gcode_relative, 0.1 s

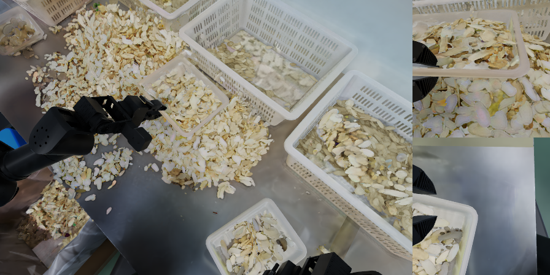R 245 -366 104, -31 13 -94, 38 92 0, 29. L 599 124 172, 65 -30 -70, -62 32 -71, 10. Camera 312 -155 815, 36 15 -92, 38 -93 0

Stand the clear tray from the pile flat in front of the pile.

T1 G91 G1 X0.0 Y0.0 Z0.0 A0.0 B0.0 C0.0 S30.1
T2 G91 G1 X-16.9 Y6.4 Z12.6 A0.0 B0.5 C-3.1 S0.0
